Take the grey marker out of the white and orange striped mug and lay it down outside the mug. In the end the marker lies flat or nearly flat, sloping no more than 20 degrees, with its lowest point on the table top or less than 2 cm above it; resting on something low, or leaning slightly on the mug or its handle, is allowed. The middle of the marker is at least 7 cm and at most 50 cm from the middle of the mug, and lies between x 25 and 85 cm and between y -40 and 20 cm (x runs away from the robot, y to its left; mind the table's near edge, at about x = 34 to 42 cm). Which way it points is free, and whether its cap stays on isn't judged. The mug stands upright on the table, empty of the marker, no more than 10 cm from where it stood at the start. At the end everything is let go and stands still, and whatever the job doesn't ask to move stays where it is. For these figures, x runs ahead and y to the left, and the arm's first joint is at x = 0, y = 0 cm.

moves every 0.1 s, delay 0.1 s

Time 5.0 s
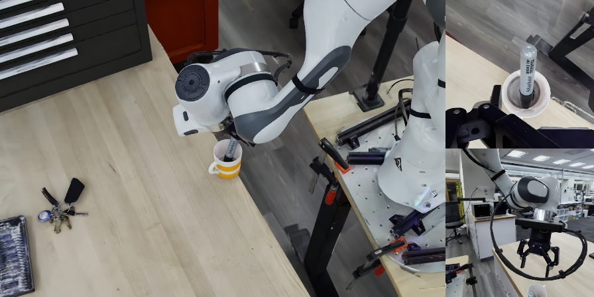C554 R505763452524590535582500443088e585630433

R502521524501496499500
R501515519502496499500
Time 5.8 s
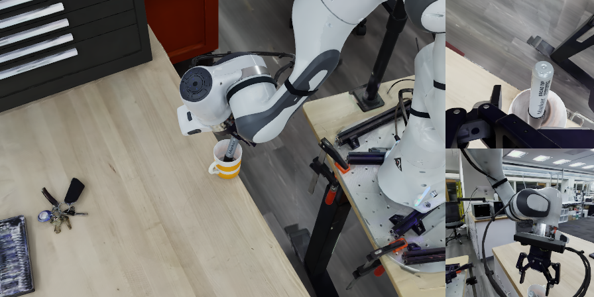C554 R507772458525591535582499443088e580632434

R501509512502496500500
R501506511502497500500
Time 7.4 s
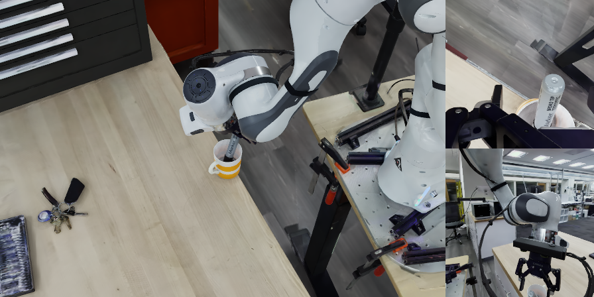C554 R507774461524590537584500446077e579633435

R500499499500500500460
R500499499500500500460
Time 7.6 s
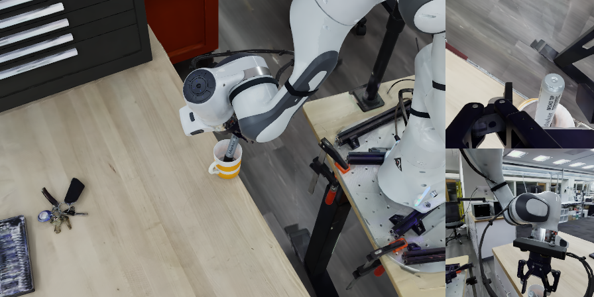C554 R507774461523590537584500446063e579633435

R500499500500500500460
R500499500500500500460
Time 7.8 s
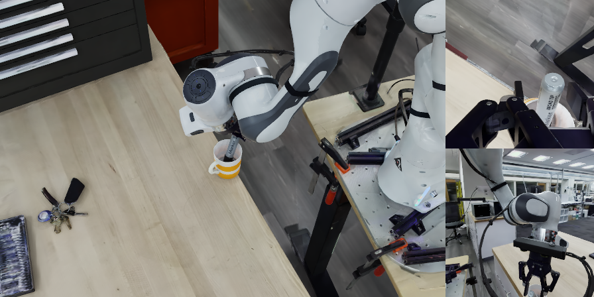C554 R507774461523590537584500446041e579633434

R500499500500500500460
R500499500500500500469
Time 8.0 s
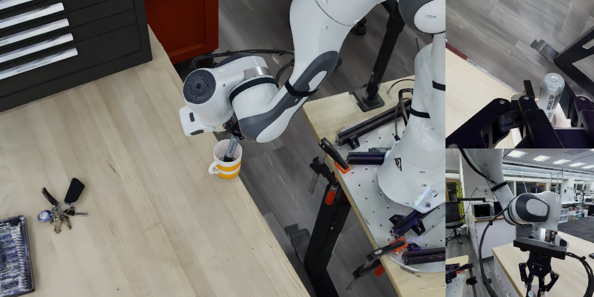C554 R507774461523590537584500446027e579633434

R500499500500500500478
R500499500500500500479
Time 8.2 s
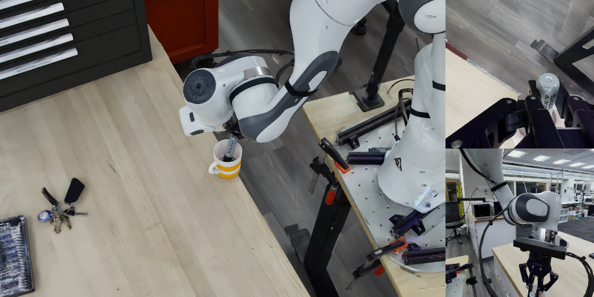C554 R507774461523590537584500446021e579633434

R500499500500500500479
R500499500500500500479
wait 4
R502491502
R503482504
R506467508496500502490
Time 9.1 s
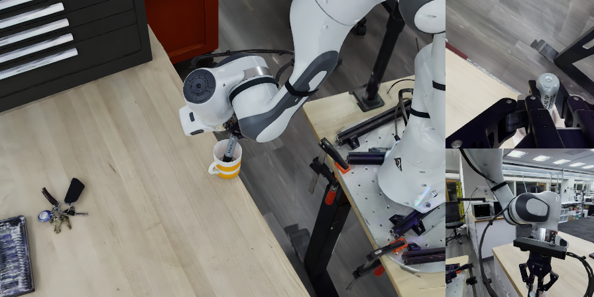C554 R507773461523590537584500446021e580632435

R511455512492501504490
R515453513487501507490
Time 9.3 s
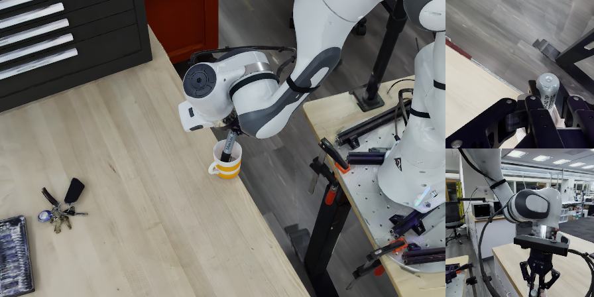C554 R506768463521591536585501447021e584631435

R518455512483502509490
R519462509482501510490
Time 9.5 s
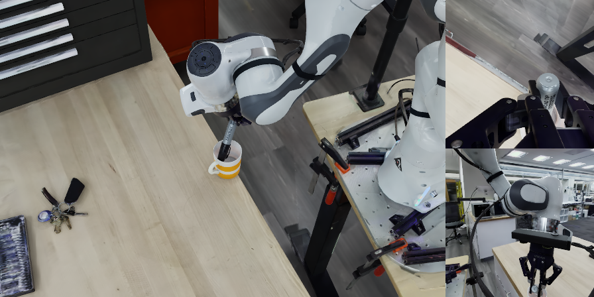C554 R507761466518594529585500447021e591628437

R517469506481501511490
R512482502486501509490
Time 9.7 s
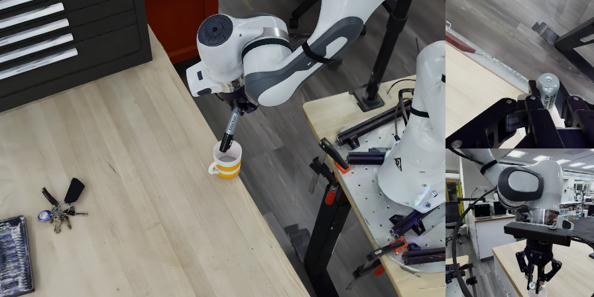C554 R509756468513597521584500447021e599627438

R508491498491501506490
R505499496495501503490
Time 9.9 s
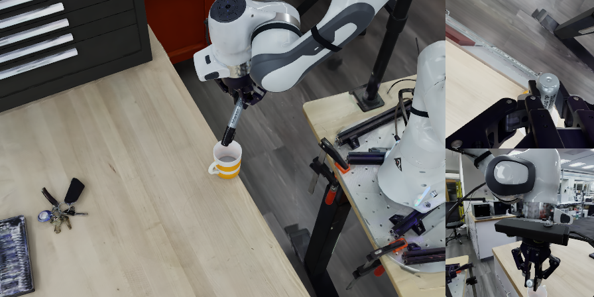C554 R511753469510598516584500446021e603626439

R502502494497500502490
R501503495
